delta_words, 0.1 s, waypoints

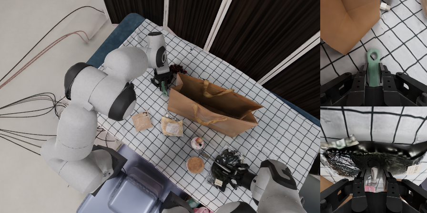R 345 1029 -41, -49 80 35, -59 0 -81, 32. L 20 1056 416, 14 86 -48, -96 0 -27, 19. Camera 1079, 0 96 28, 100 0 0

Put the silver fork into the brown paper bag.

R right 2 tipaway 0 close 1 L left 15 up 15 near 5 tipaway 0 close 19
